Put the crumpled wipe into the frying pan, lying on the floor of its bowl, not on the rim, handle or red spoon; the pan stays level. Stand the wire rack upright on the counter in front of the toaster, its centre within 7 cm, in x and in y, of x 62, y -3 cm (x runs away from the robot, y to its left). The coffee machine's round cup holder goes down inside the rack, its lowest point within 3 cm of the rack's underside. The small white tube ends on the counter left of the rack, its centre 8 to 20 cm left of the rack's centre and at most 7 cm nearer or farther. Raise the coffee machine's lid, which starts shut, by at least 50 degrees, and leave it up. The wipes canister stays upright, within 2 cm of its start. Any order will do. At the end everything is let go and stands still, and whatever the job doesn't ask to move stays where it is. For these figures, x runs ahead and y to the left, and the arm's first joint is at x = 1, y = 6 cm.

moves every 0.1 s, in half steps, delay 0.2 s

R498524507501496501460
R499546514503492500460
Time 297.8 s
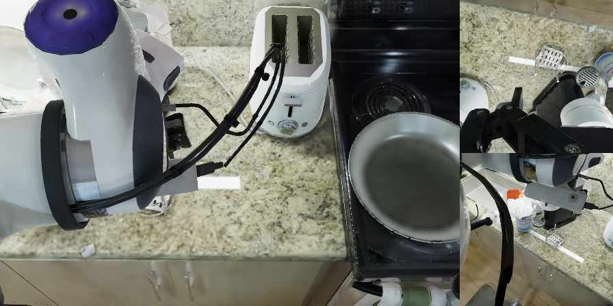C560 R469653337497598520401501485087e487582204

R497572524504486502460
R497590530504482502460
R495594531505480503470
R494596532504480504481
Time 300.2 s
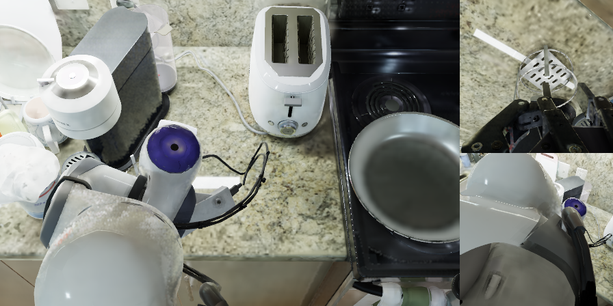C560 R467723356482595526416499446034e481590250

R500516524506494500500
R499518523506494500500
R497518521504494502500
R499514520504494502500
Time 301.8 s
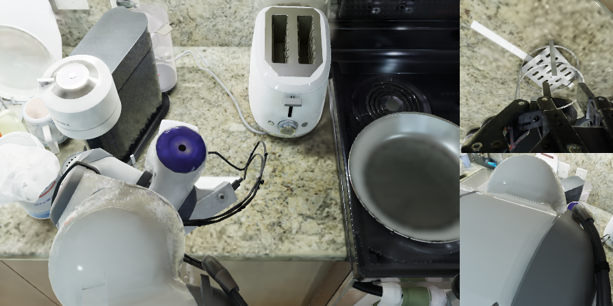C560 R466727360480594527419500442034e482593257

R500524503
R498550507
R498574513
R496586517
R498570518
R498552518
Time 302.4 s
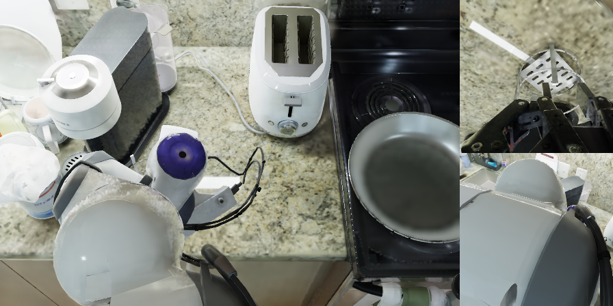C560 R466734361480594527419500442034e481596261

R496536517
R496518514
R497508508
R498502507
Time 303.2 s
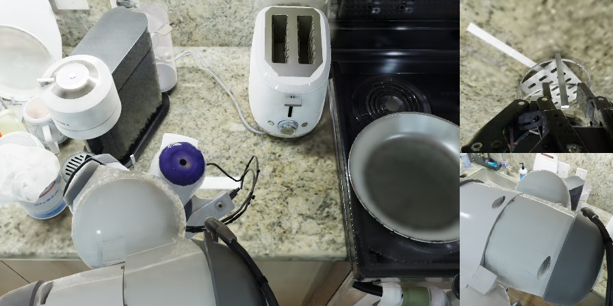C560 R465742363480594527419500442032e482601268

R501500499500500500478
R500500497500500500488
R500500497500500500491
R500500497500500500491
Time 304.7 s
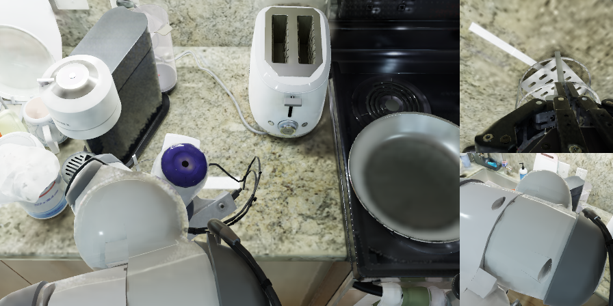C560 R467741363481594528418500442008e482600267

R515468478
R511470479
R507474483
R502476487
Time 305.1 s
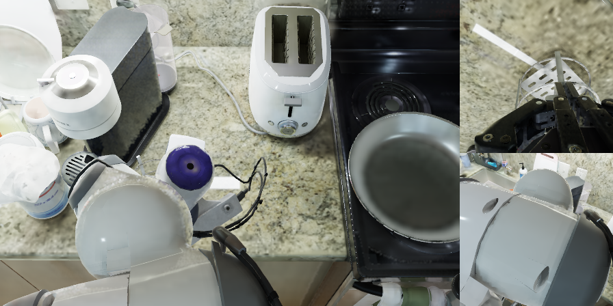C560 R470739361481594529418501442008e483598265

R498480489
R496480490
R496480490
R498482491
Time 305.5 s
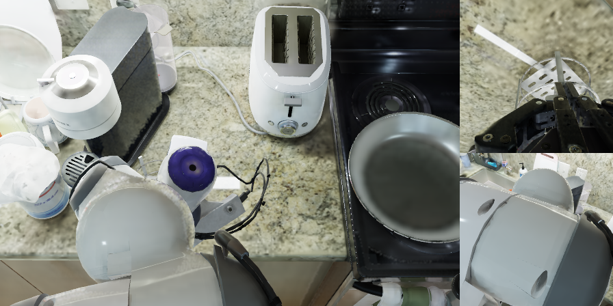C560 R471738360481594529418501442008e483597264

R500486494
R502492496
hold
R503504500
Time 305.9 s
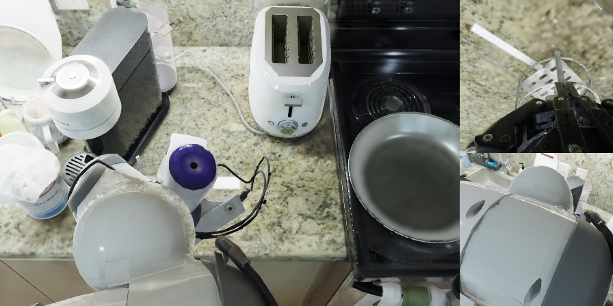C560 R470735359480594528419500442008e484596262

R501506501
R501506501
R500504503
R498504504
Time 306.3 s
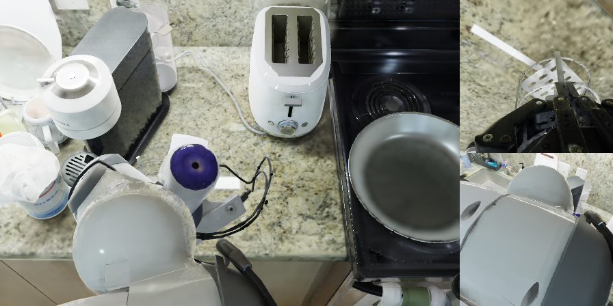C560 R470735359480594528419500442008e484596261

R498504504
R498504504
R498504504
R498504504
R518502502500508500491
R538498498500518500491
R565494495500532500491
R586490491500544500491
R574488487501540499491
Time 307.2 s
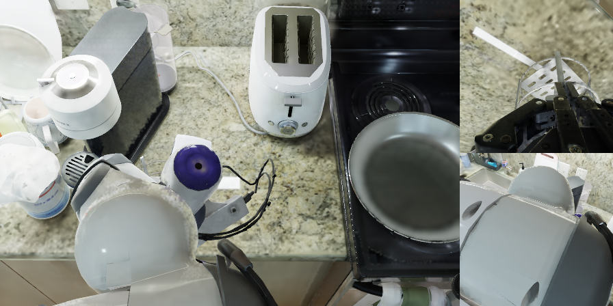C560 R474736359481594528416499446008e484596261

R579484483501542499491
R579478480503544500491
R568478483503540500491
R573476480504542499491
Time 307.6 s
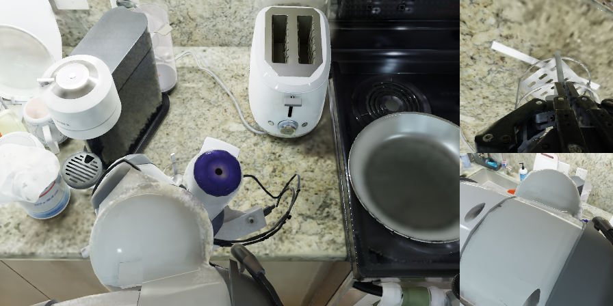C560 R487736358487594530407499463008e485595261

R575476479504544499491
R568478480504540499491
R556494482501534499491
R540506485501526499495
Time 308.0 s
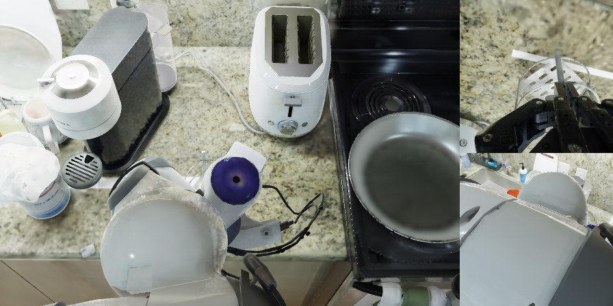C560 R498735356493594533402500481004e486594260

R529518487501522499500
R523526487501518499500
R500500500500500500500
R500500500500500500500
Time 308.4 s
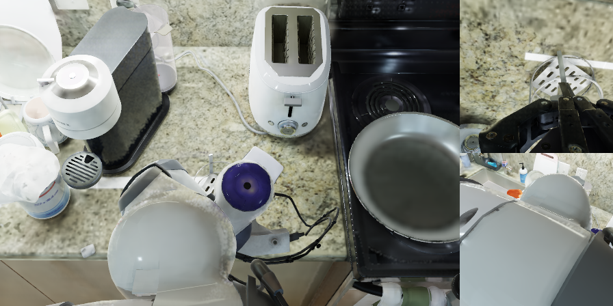C560 R503735355496594533400500490000e487594259

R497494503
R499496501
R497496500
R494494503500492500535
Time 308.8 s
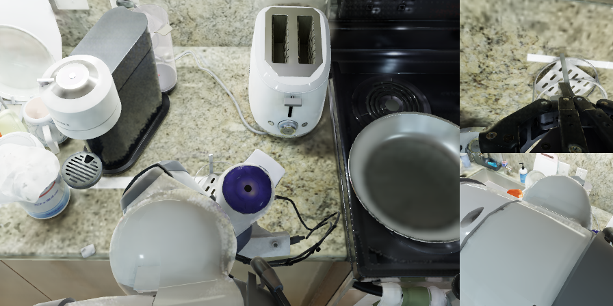C560 R504736355497594533400500491000e487595260

R493494504500486500535
R491492505500480500533
R490492507501476501523
R491490505501474501513
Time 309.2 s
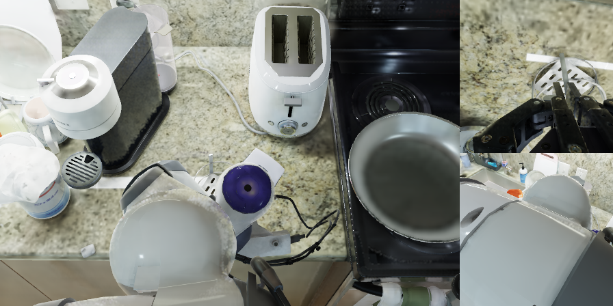C560 R503736355496594533401500487021e487595260

R491490505501474501500
R491490505501476501500
R488488505501476501500
R490490504501484501500
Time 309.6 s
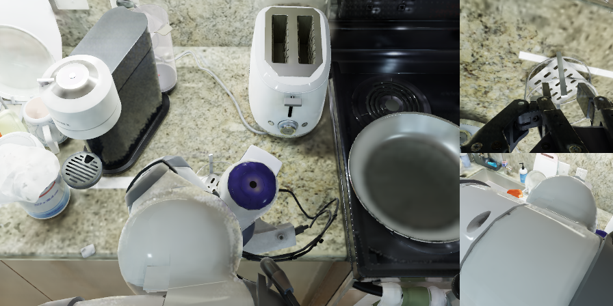C560 R502735356493594533403501475035e489595260

R491492502500490503500
R491508505500494503500
R492524509
R494534514
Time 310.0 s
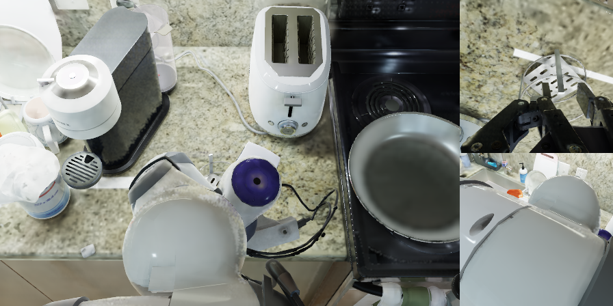C560 R501735356491594532405501470035e490595260

R495544518
R499542520
R499536520
R502526517
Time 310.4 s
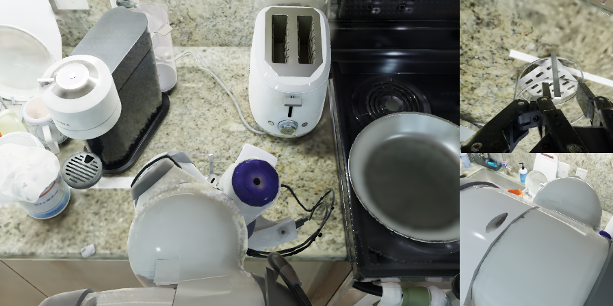C560 R500739357489594531405499468035e490596262

R503516516
R504508513
R505504512
R504504510504502499465
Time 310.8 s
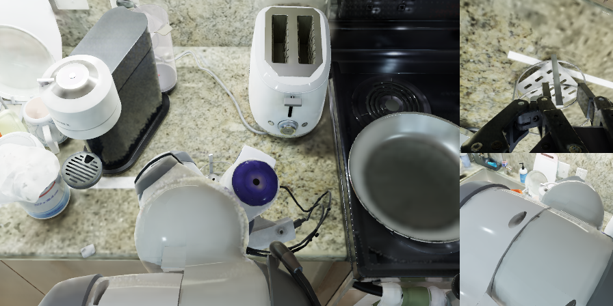C560 R499742358489594531405499468035e491598265

R502504509504502499465
R503506506503500500467
R503506503501500499478
R503504503500500500488
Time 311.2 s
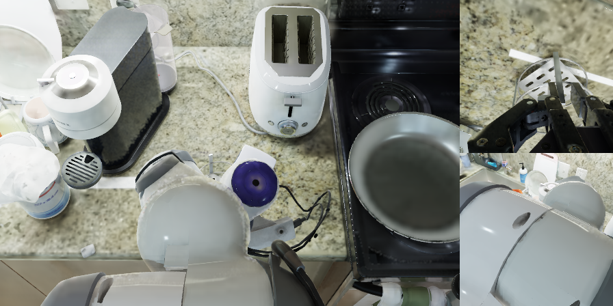C560 R500742359489594532405500468011e492599265

R501502501500500500491
R500502500500500500491
R500502500500500500491
hold
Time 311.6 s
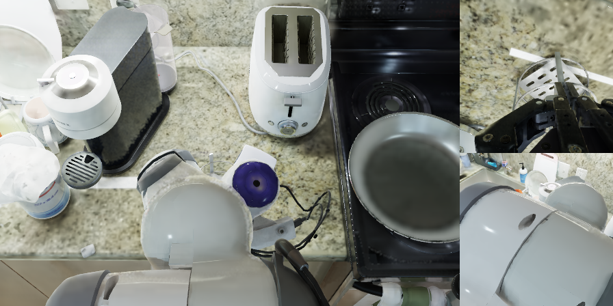C560 R500742359489594533405500468008e492599266

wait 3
R500492497
R502480496
R500472494
R502462493
R502462493
R499464493
R496468490
R495470488
R495472488
R495472488
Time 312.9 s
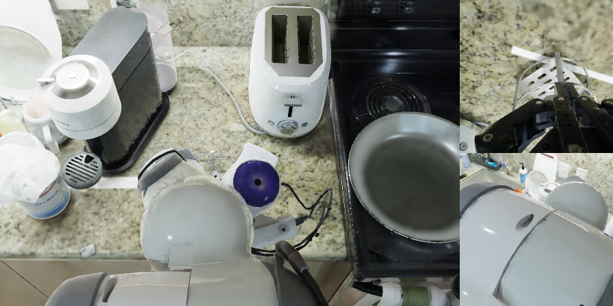C560 R501741360489594533405501468008e492598265

R494474487
R494482487
R495490488
R499498493
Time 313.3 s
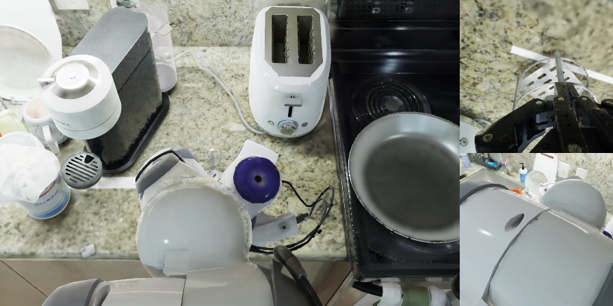C560 R500737359489594533405500468008e491597263

R501504499
R503506503
R501506504
R501504504
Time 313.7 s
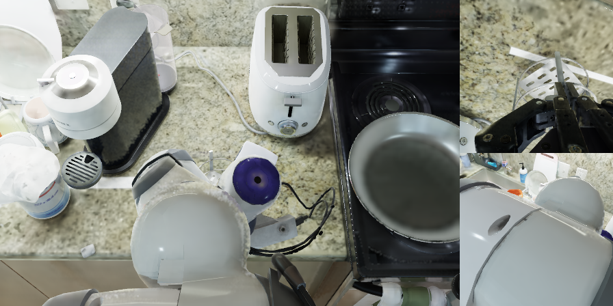C560 R500737358489594532405500468008e491596261

R500504506
R501504504
R501504504
R501504504
R500504506
R501504507
R501502507
R501500507
R501500507
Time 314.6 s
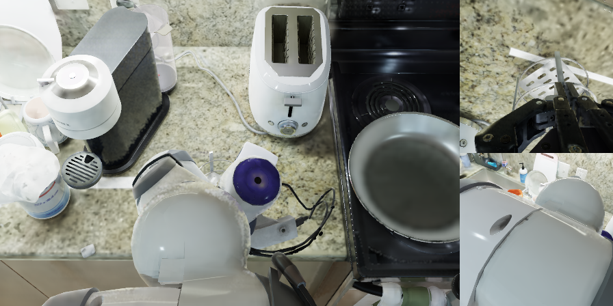C560 R500737358489594532405499468008e491596262

R501500504
hold
hold
hold
